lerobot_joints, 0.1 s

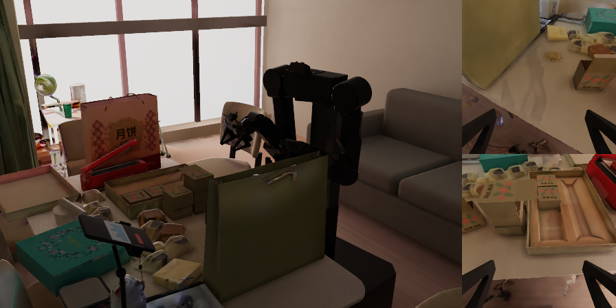R joints 5 -5 14 -138 19 -12 79, 445 -167 204, 82 -11 -57, -14 -99 -1, 99. L joints -9 8 -24 123 -32 32 -59, 467 153 167, 85 31 -42, 34 -94 0, 99. Torso joints 80. Base. Camera 1628 1283 848, -60 -72 -34, -77 64 0
{"right_j1.pos": 5.4, "right_j2.pos": -5.0, "right_j3.pos": 13.9, "right_j4.pos": -137.7, "right_j5.pos": 19.1, "right_j6.pos": -11.6, "right_j7.pos": 78.7, "right_grip.pos": 99, "left_j1.pos": -8.7, "left_j2.pos": 7.7, "left_j3.pos": -23.8, "left_j4.pos": 123.3, "left_j5.pos": -31.5, "left_j6.pos": 32.3, "left_j7.pos": -58.6, "left_grip.pos": 99, "t1.pos": 80.0, "forward.pos": 0.0, "left.pos": 0.0, "turn_left.pos": 0.0}

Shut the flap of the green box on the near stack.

{"right_j1.pos": 5.4, "right_j2.pos": -5.0, "right_j3.pos": 13.9, "right_j4.pos": -137.7, "right_j5.pos": 19.1, "right_j6.pos": -11.6, "right_j7.pos": 78.7, "right_grip.pos": 99, "left_j1.pos": -8.7, "left_j2.pos": 7.7, "left_j3.pos": -23.8, "left_j4.pos": 123.3, "left_j5.pos": -31.5, "left_j6.pos": 32.3, "left_j7.pos": -58.6, "left_grip.pos": 99, "t1.pos": 80.0, "forward.pos": 9.9, "left.pos": 0.9, "turn_left.pos": 0.3}
